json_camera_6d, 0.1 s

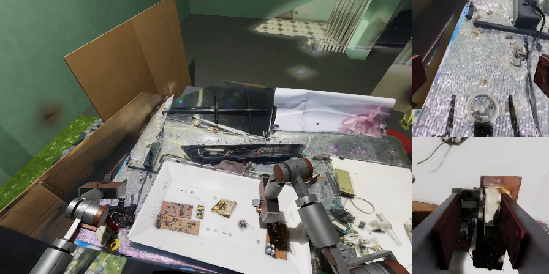R 243 323 848, 0 69 72, 7 -72 69, 27. L -422 211 920, -1 -6 100, 100 1 1, 84. Base. Camera 922, 0 -70 -72
{"right": {"position": [0.243, 0.323, 0.848], "rotation": [-0.998, -0.051, 0.046, 0.069, -0.719, 0.692], "gripper": 0.027}, "left": {"position": [-0.422, 0.211, 0.920], "rotation": [0.008, -0.998, -0.059, 1.000, 0.007, 0.015], "gripper": 0.084}, "base": [0.000, 0.000, 0.000]}

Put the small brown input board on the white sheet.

{"right": {"position": [0.248, 0.319, 0.850], "rotation": [-0.996, -0.066, 0.056, 0.087, -0.719, 0.690], "gripper": 0.000}, "left": {"position": [-0.422, 0.211, 0.920], "rotation": [0.007, -0.998, -0.060, 1.000, 0.006, 0.013], "gripper": 0.084}, "base": [0.000, 0.000, 0.000]}
